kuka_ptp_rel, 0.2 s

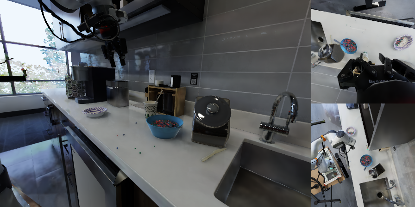R joints -3 -31 5 -132 -7 112 9, 442 -9 467, 18 -14 -97, 12 99 -12, 65. Camera -8 -443 433, 86 45 -23, 47 -88 3

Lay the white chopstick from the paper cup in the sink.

PTP_REL {A1 -1.28, A2 2.57, A3 0.51, A4 -1.03, A5 -1.69, A6 6.68, A7 3.85}
GRIP(34.8)
